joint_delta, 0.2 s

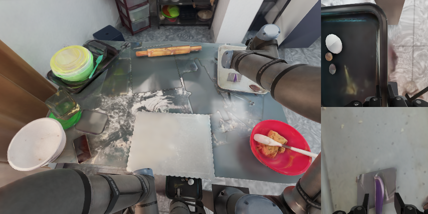R joints -87 -123 -90 -43 84 20, 726 -404 87, 24 -10 -97, -31 -95 2, 39. L joints -164 -104 -152 -12 100 16, 0 -45 -46, 17 0 -98, -98 0 -17, 12. Camera 70 4 773, 47 9 -88, 9 -99 -5

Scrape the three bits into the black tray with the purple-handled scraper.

R500499499502500500499 L474500505491501474488
